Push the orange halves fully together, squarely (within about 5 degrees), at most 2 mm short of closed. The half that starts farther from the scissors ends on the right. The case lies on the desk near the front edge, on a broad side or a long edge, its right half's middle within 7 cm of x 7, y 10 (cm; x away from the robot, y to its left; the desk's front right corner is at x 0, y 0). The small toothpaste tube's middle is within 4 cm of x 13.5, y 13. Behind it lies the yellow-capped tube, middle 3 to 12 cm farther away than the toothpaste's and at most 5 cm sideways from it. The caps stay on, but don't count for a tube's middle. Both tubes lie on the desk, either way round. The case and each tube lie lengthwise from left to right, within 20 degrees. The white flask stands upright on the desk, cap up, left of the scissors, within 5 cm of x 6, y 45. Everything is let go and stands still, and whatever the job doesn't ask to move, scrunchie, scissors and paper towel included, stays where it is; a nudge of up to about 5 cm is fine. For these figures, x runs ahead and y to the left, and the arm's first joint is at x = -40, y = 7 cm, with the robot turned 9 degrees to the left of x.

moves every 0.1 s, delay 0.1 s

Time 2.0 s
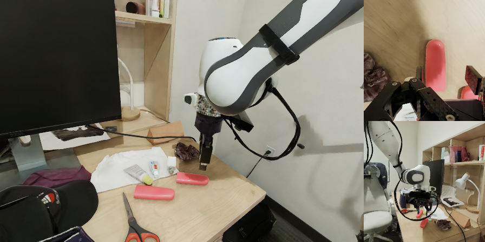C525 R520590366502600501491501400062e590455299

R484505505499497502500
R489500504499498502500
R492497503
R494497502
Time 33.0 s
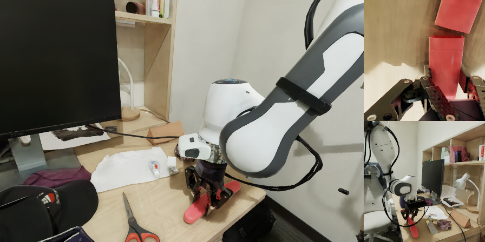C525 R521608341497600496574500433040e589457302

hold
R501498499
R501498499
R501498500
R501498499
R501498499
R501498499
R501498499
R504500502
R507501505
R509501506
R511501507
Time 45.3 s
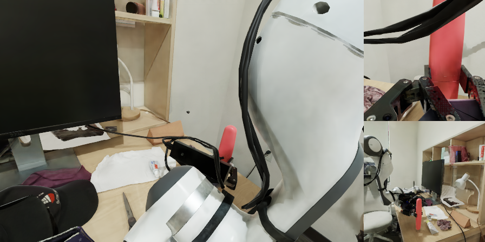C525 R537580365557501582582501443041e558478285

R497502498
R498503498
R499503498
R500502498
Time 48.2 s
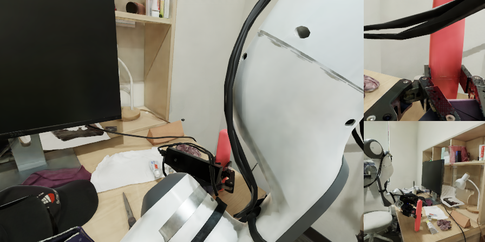C525 R537583364558501581581491442041e555481284

R501531499507499521490
R500533499503499517490
R499533498495498506490
R499533499489497497490
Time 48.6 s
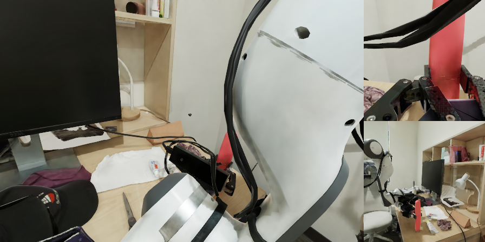C525 R537582364559500581581506441042e555481284

R499533499485497491490
R498533499482497487490
R498532499485497492490
R499531499488497496490
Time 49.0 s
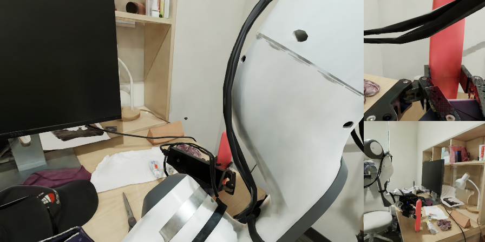C525 R537583364559500581581493441042e555482284

R500531499494498504490
R500530499499498511490
R500526500501498512490
R500522500503498512490
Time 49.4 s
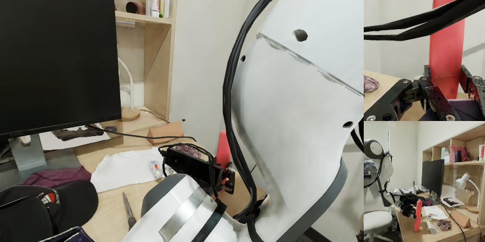C525 R537583363559500581581491442042e555482284

R499515501502498508490
R499508502501498505490
R499508502500498504490
R499508502500498504490
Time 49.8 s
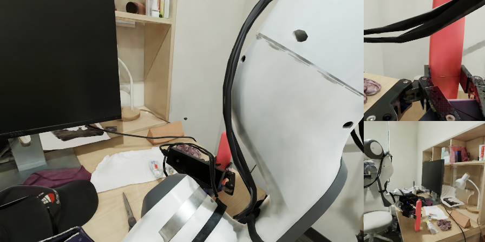C525 R537583363559500581581495441042e555482284

R499508502500498504490
R499508502500498504490
R499508502500498503490
R499508502500498503490
R499508502500498503490
R499508502
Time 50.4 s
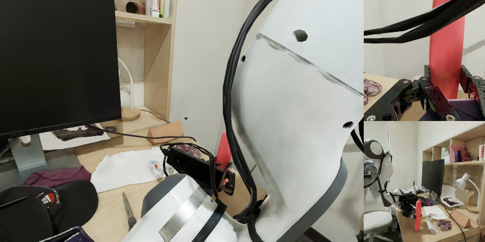C525 R537583363559500581581497441042e555482284

R499508502
R498508502
R498507502
R498507501
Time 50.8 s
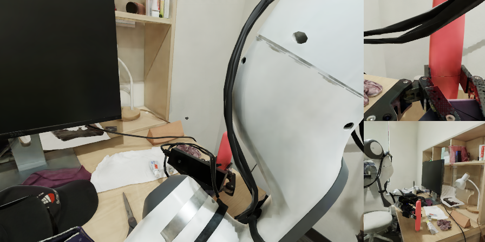C525 R537584364558500581581499442042e555481284

R498507501
R498507501
R498507501
R498507501
R498507501
R498507501
R498507501
R499497500496500503490
R499487499494500506490
R499486495483503514490
R501485490474506521490
R505488484465509527490
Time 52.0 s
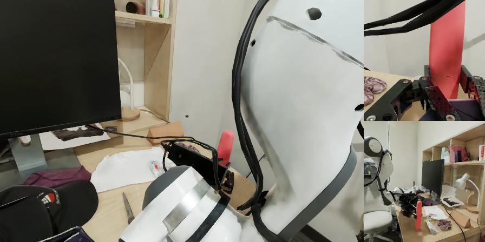C525 R536584364557506582582501443042e557479285

R508490481460510530490
R511496479459509531490
R513501478460509531490
R514510477462508531490
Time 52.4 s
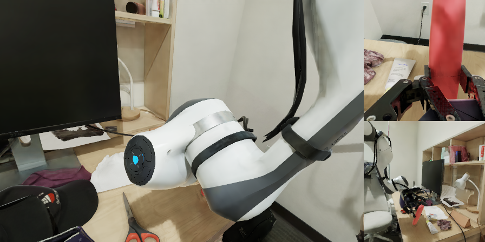C525 R534586361553557563575504433041e575461290

R513518476463507532490
R512524476465507532490
R511528476466506532490
R509527479471505529490
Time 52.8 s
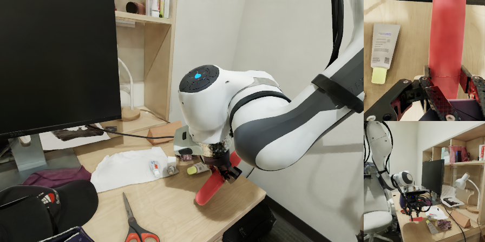C525 R535594356530591530566503425041e590453293

R507526481475504526490
R506525484482502519490
R503525486487500513490
R501523489492498506490
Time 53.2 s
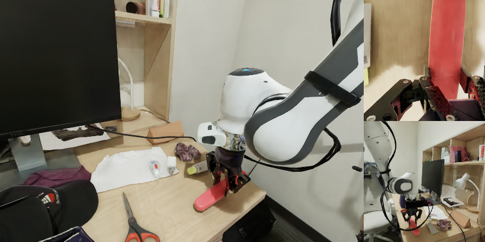C525 R537603352504600505559502419041e595453298

R499520491495496503490
R498513493497496501490
R499506494497496500490
R500502495497496499490
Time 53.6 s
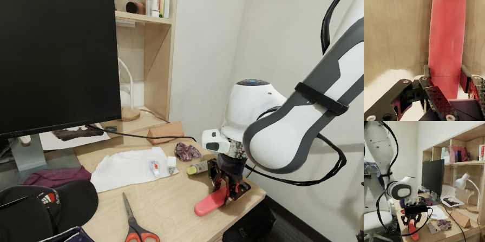C525 R537608351500600502559502419041e593455302

R500501495497496499490
R500501495497497499490
R500501495497497499490
R501501496498497499490
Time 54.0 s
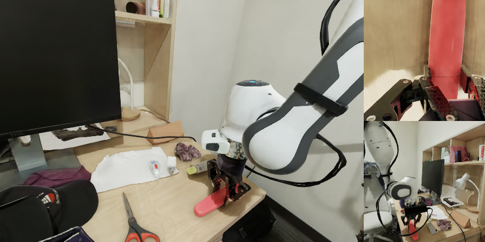C525 R537608351499600502559502420041e593455302

R501501497498497499490
R502501497
R502501497
R502501498
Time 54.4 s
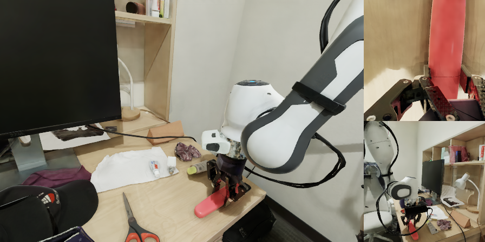C525 R536608350499600501561501421041e593455302

hold
hold
hold
hold
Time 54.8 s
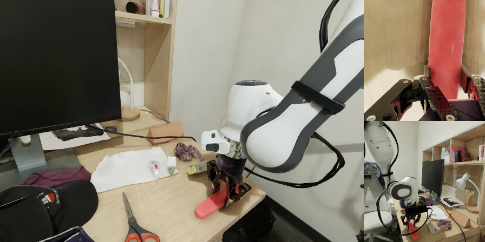C525 R537608350500600500562500421041e593455302

R501500500500501500515
R501499500500501500515
R501487500500501500515
R500474501500500500508
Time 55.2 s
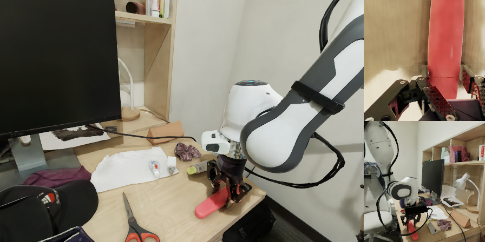C525 R537609349500600499561499421052e594455301

R489455506501509500500
R480439512502519501500
R467445518503532501500
R458459520503542501500
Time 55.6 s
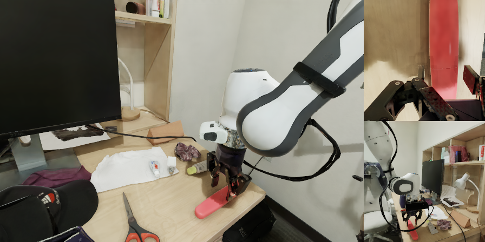C525 R535600351501600498553498415057e596453299

R452477521502548500500
R450490523501552500500
R449498526501553500500
R448502529501554499500
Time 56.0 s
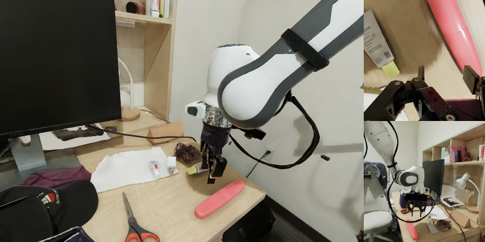C525 R523591356500600499510499401057e594453298

R447502531501553499500
R446501531501554499500
R445500532502554499500
R445500532502554499500
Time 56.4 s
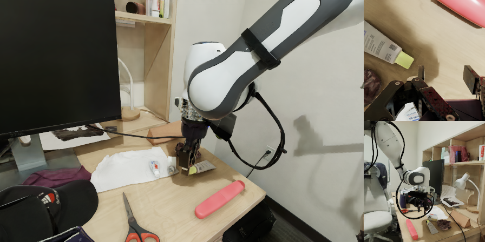C525 R509592362500600498458498409057e585459302

R447499531502551499500
R449499530502549499500
R455499528502543498500
R460499526503538498500
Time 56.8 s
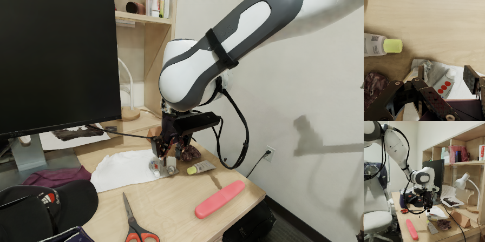C525 R495592369499600497420498440057e576467305

R468499522503530498500
R474499518503524499500
R482498514503516499500
R488497511503510499500
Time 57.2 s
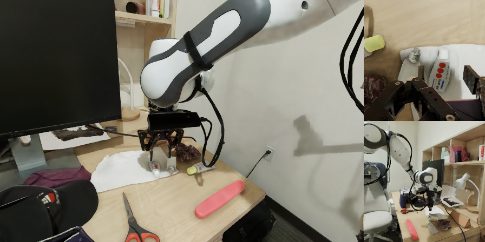C525 R487593373500600497406499465057e571473306

R493496509503506499500
R495495507503505499500
R496495506502504499500
R496495505502503499500
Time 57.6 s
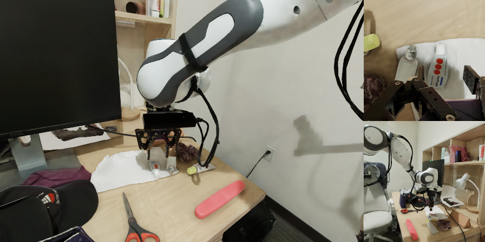C525 R486593374500600498405499469057e569475307

R497496504502502499500
R498498503
hold
hold
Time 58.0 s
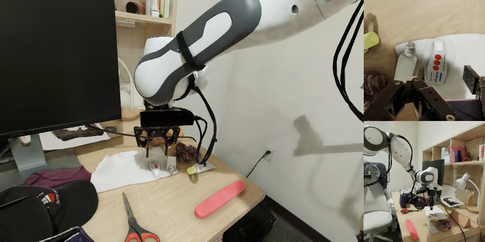C525 R485591375500600499404500471057e568475306

hold
hold
hold
hold
